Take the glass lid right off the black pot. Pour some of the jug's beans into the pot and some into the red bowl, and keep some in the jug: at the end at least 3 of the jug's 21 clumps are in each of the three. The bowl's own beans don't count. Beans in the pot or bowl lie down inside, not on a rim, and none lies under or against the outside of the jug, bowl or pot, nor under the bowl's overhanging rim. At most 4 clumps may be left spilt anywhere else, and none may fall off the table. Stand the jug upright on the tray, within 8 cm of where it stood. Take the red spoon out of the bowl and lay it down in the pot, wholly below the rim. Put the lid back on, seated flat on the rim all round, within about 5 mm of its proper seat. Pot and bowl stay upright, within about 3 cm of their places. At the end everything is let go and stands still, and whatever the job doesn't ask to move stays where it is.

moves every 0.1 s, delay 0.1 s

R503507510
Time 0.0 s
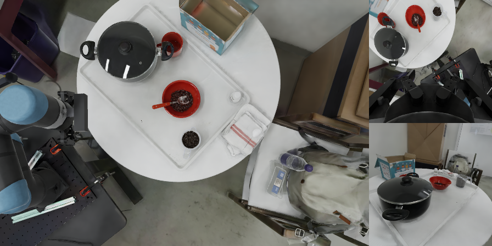C585 R420711271500600498504498400085

R505513520
R509525536
R511532545
R512538554
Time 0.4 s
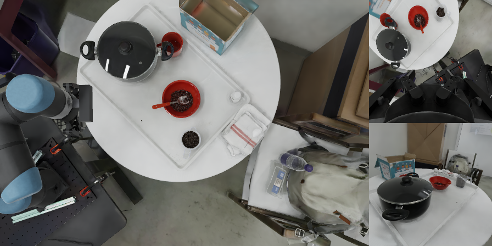C585 R422717280500600498504498400085

R512540556
R513540558
R514540557
R514539557501500500500
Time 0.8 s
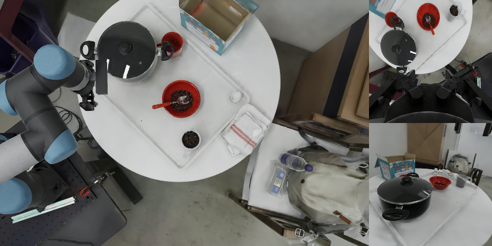C585 R427731300500600498504498400085

R513540557
R513540558
R513540558
R514540558
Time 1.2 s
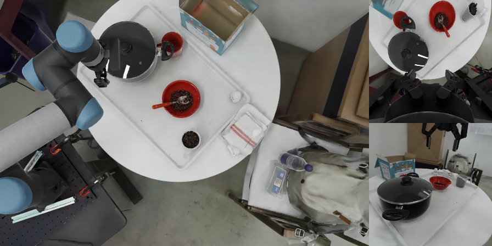C585 R434746324501600499504499400085

R513540557
R513538554
R512537552
R509530541
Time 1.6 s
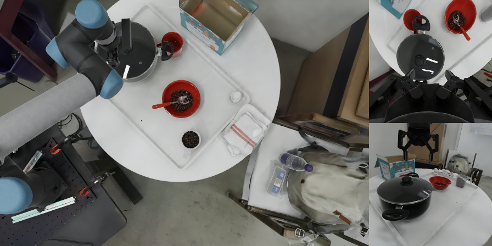C585 R438758342501600499504499400085

R506524532
R502513515
R500506507
R499502500
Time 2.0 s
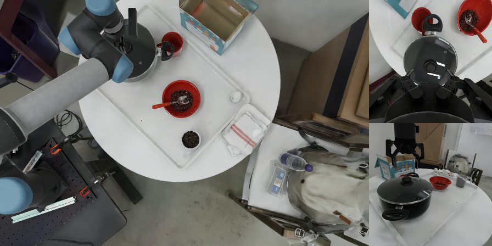C585 R441765352501600499504499400085

R499502500
R499502500
R498502499
R499502499
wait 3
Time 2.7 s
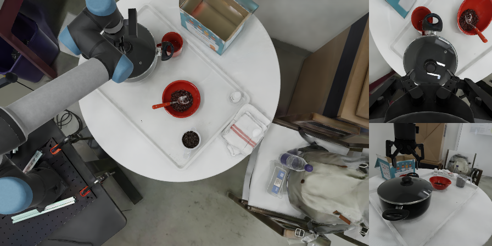C585 R441766352500600499504499400085

hold
R499510500501500500487
R499521499501500500487
R499529499501500500476
R499530498500500500488
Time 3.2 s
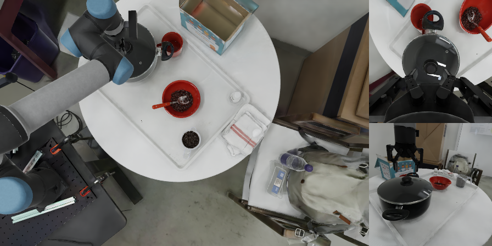C585 R440770352500600500504500400071

R500525499500500500489
R500521499
R500511499
R500506499
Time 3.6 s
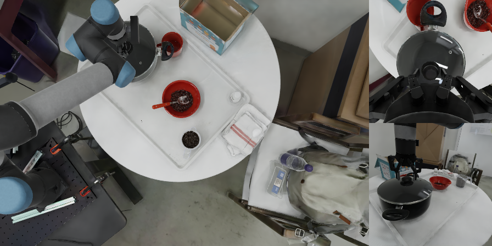C585 R440778352500600500504500400060

hold
hold
hold
R500500499500500500460
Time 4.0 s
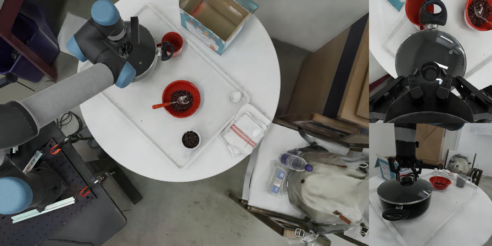C585 R440779352500600500504500400060

R500499499500500500460
R500499499500500500460
R501499500500500500460
R501499500500500500460
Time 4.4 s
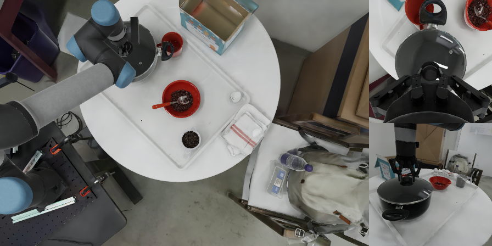C585 R440779352500600500504500400041

R501499500500500500460
R501499500500500500460
R500488500
R500477500
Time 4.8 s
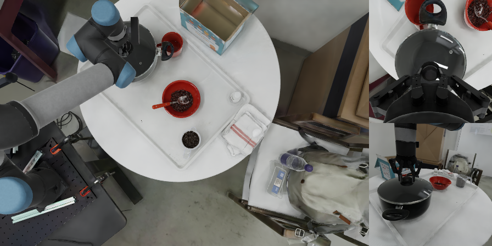C585 R440779352500600500504500400041

R495471482501500499490
R490473464502500498490
R485483442504500496490
R483492435504500496490
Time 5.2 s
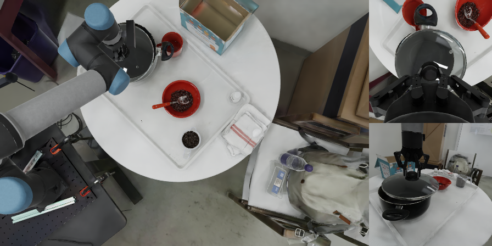C585 R437771343501600501504501400041

R481499429505500495490
R481499430504500496490
R482498429505500495490
R482499429504500496490
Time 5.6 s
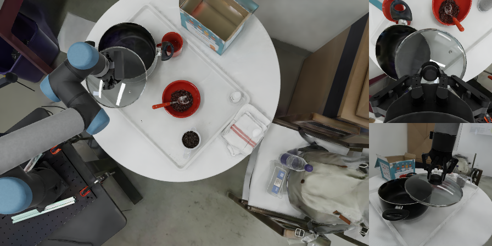C585 R430770317506600506504506400041

R481499429505500496490
R481499430505500496490
R483514436504500496490
R485529442504500496490
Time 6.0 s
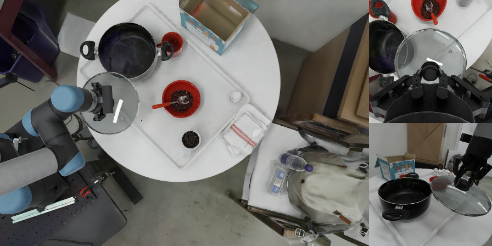C585 R422771288512599512505512401041

R491549465502500497490
R496558484
R500552499
R499539500
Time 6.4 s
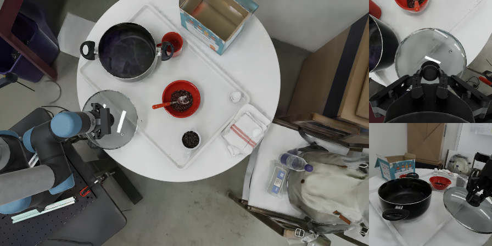C585 R420788279514598514505513401041

R500522500
R500516500
R500510500
R499510501
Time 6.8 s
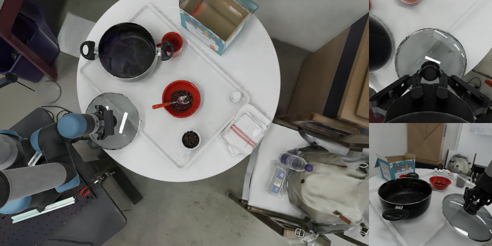C585 R420797279514598514505513401041

R499507501
R499503500
R500500500
hold
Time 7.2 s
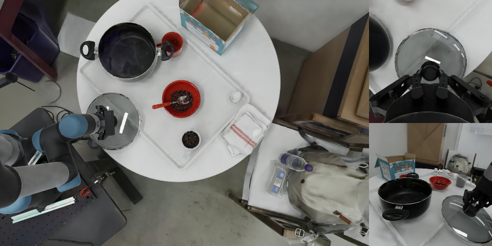C585 R420799279514598514505513401041

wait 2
R500500501500500500518
R500500501500500500518
R500500500500500500518
R500500500500500500512
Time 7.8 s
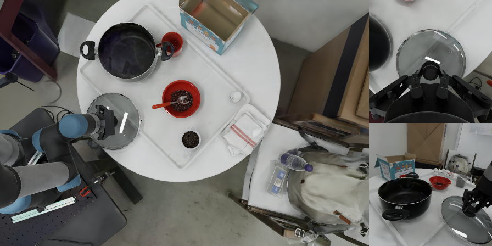C585 R420799279514598514505513401053

R498490498
R497480497
R504463498499499503500
R513454501498497506500
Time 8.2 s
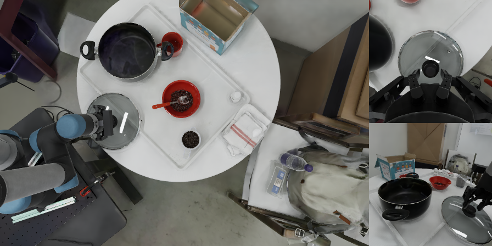C585 R420793278513598513505513401059

R537458510496494511493
R553470517494492515493
R566482523493491518488
R566485523493491519494
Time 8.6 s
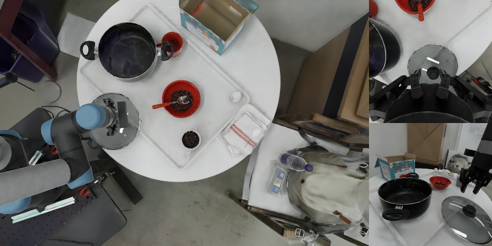C585 R433781283498600508511509401052

R567492523493491518490
R568496522493491517500
R567504522493492516492
R566509521493492516500
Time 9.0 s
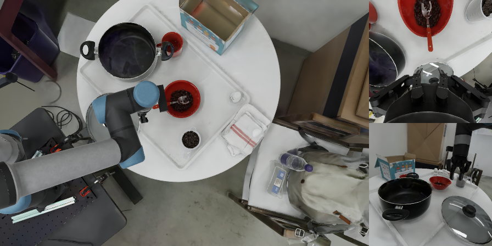C585 R458778291475597498520503402042

R566514521494492516493
R567515521494492515500
R557520518495493514493
R548524515495494512500
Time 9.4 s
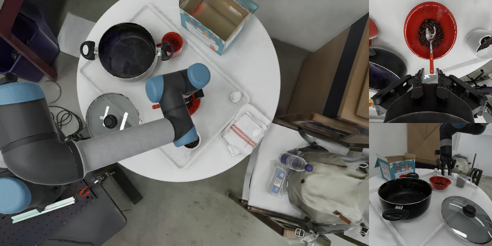C585 R482783299457589487529501404034

R521525506497496508500
R503523500498498503500
R492514497
R497506499
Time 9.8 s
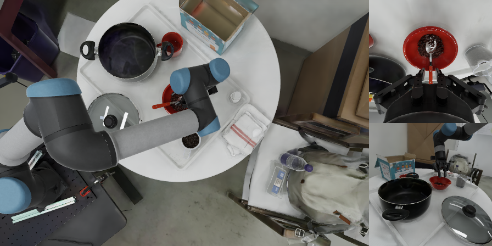C585 R490791301450585482533500406031

hold
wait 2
R494509498
R490516497
R487522495500499500500
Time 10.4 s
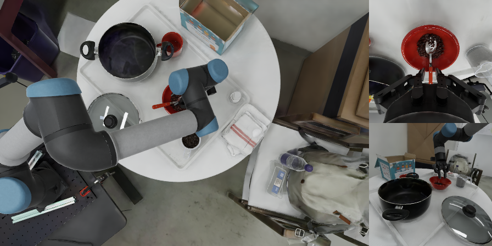C585 R488793301450585482534500406031

R487522495
R489518496
R492513497
R494509498
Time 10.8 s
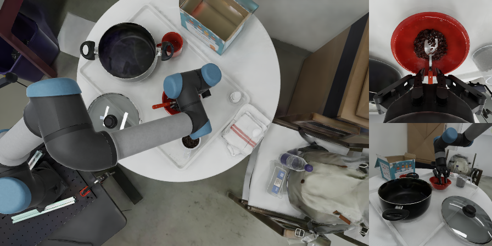C585 R484800299451585482534500406031

R494509498
R496507498
R497504499
R498502499
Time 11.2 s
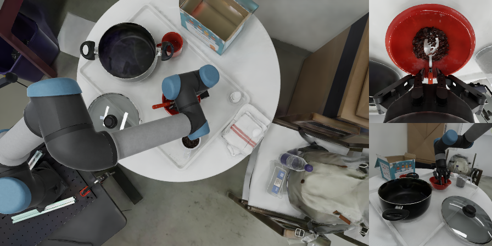C585 R483802299451585482534500406031

R499501499
R499501500
hold
R500501500500500501469
R500500499500500501469
R500500500500500500471
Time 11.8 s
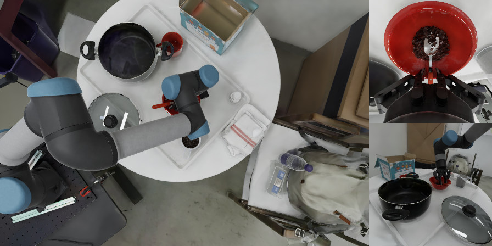C585 R483802299450585481535500406022

R500499500500500500485
R501499500500500500487
R501499500500500500487
R501500500500500500487
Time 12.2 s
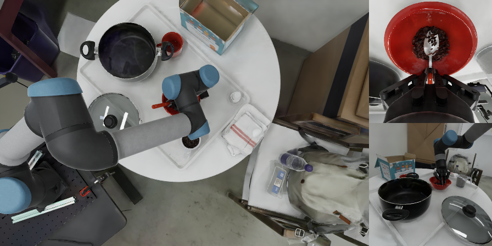C585 R483802299450585481535500406013

hold
R500490500
R500481500
R500466500501500497490
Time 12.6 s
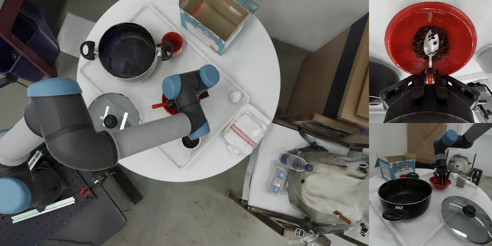C585 R483801299450584481535500406013

R502457500502500494490
R501442501504500490490
R500433503505500488490
R485443519505500486490
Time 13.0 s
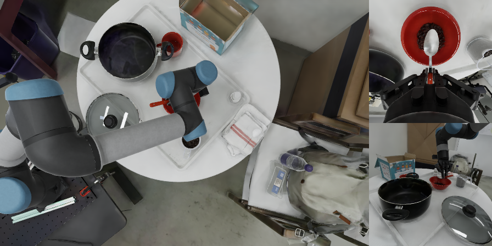C585 R483785299457589484535500406013

R471458535505500485490
R457482549505500487490
R454492552505500488490
R452500555504500489490
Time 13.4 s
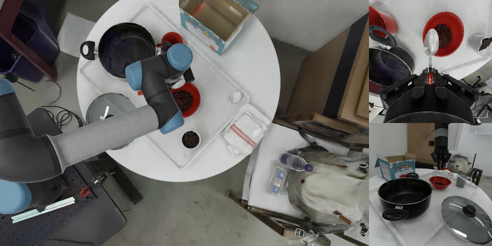C585 R472772311472596490534500406013

R451500555504500488490
R452500555504500489490
R451500554504500489490
R452501554504500489490
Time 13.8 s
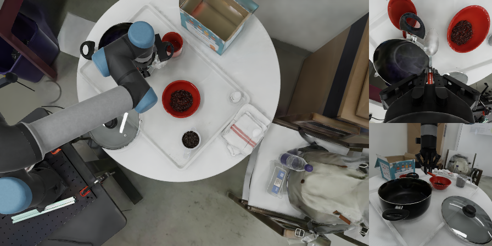C585 R452773333487599495534500406013

R451502554504500488490
R462523542504500491490
R472544530502500494490
R487563513
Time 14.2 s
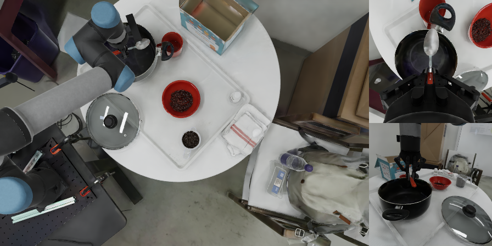C585 R439778348499600499534500406013

R494567506
R499559499
R499549499
R499531499
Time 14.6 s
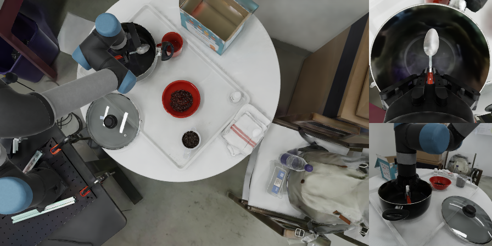C585 R437800351500600500534500406013

R500523500
R500515500
R500514500
R500508500
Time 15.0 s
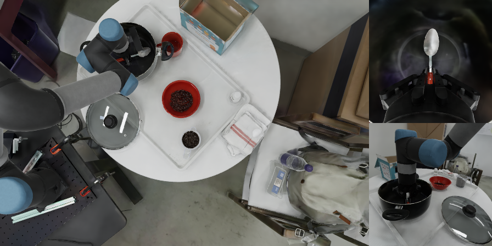C585 R437808351500600500534499406013

R500503500
hold
hold
R500500500500499500517
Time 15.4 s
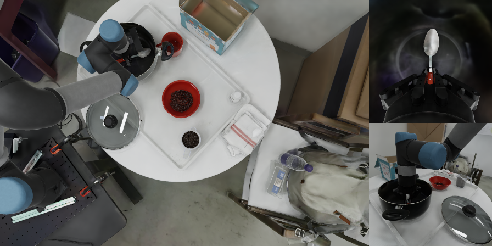C585 R437809351500600499534499406013

R500500500500499500517
R500500500500500500517
R500500500500500500508
R500489500
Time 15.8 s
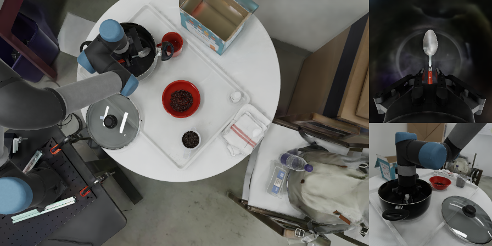C585 R437809351500600499535499406030

R500477500
R500455500500500500505
R500442500501500500505
R501429500501500500508
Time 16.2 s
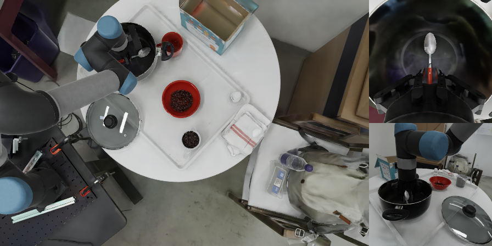C585 R436800350500600499535499406033

R502426500
R513441480502496498506
R523459460504491496500
R533482442506486494505
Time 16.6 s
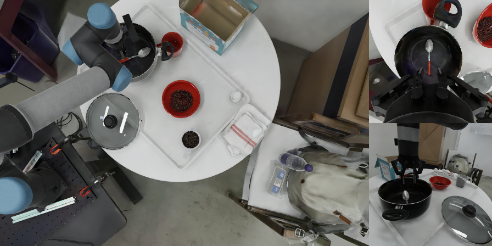C585 R439777346501600501538500407040

R535492439507485494500
R536500436507485494500
R536500436507485494500
R536500436506485494500
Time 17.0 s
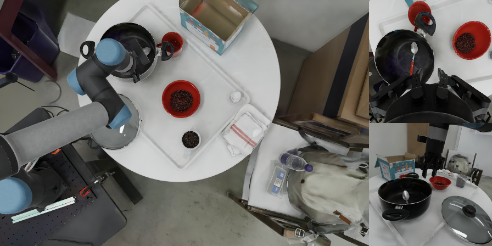C585 R453775321508599511556505418043

R536500436506485494500
R535500436506486494505
R535500436507485494505
R535500436507485494506
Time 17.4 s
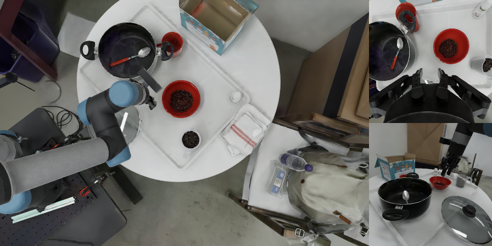C585 R466776298512597520571506430048

R535501436507485494500
R535501436506485494500
R535501436506485494500
R535501435506485494500
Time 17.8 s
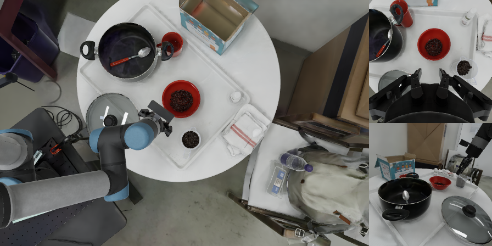C585 R477776277514595529582505444050

R534501435507485494500
R535502436507485494506
R535502436506485494506
R534509445505487495507
